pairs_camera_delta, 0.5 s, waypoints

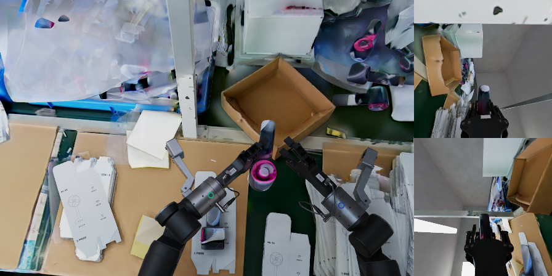R 187 25 955, -65 -70 30, 0 39 92, 62. L 127 20 956, 74 -62 26, 0 -39 -92, 31. Camera 1052, 0 -39 -92

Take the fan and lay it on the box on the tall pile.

R: position x=-43 y=-46 z=+17 grip=-1 | L: position x=+0 y=+0 z=+0 rotation rx=+0.0 ry=+0.0 rz=+0.1 grip=-31
